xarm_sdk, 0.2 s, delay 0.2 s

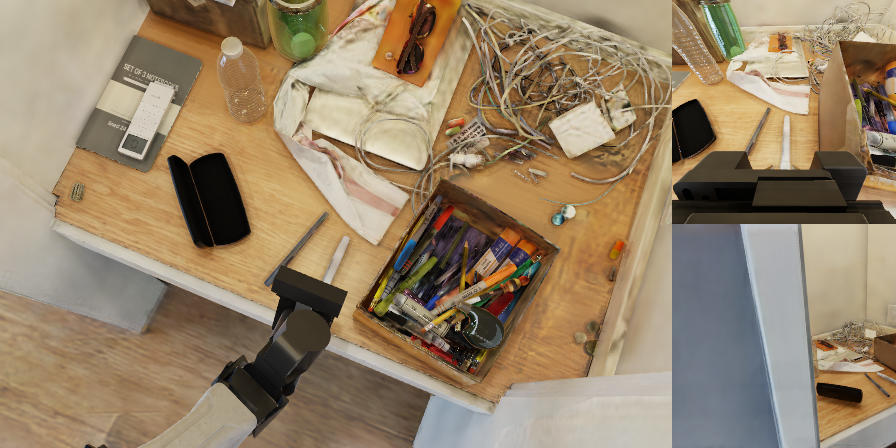R 472 -96 29, 81 8 -58, 9 -100 -2, 28. Camera 360 -186 1007, 23 11 -97, 45 -89 0
arm.set_servo_cartesian([471.7, -95.5, 28.6, -177.7, -54.7, 3.1])
arm.set_gripper_position(318)

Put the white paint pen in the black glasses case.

arm.set_servo_cartesian([472.9, -100.5, 11.4, -179.5, -52.9, 4.3])
arm.set_gripper_position(315)
